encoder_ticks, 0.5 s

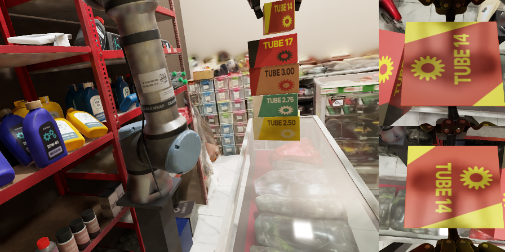R joints -41 -83 -75 -100 103 -45, 361 -88 520, -3 31 -95, 100 9 0, 0. L joints -111 -84 -73 -105 74 61, 349 29 518, 3 -31 -95, -99 -10 0, 0. Camera -561 1 405, 89 35 -28, 32 -94 -15
1581,1104,1199,914,3221,1532,0,780,1089,1223,857,2888,2745,0

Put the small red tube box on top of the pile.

1490,927,1421,876,3223,1552,0,863,858,1539,710,2862,2951,0
